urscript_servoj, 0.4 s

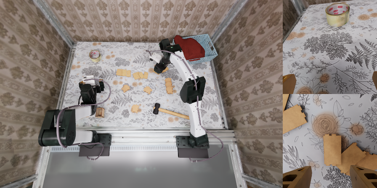R joints 20 146 139 -71 -9 -38, 498 -103 66, 12 21 -97, 85 -52 -1, 44. L joints 1 90 20 46 -12 4, 375 354 85, 88 25 -41, 20 -97 -14, 93. Camera 23 21 850, 33 0 -94, 2 -100 1
servoj([0.3434, 2.5534, 2.4221, -1.2370, -0.1606, -0.6686]) # right
rq_move(135) # right
servoj([0.0165, 1.5649, 0.3492, 0.7961, -0.2154, 0.0640]) # left
rq_move(0) # left

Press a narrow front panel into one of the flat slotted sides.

servoj([0.3443, 2.5536, 2.4232, -1.2316, -0.1829, -0.6830]) # right
rq_move(137) # right
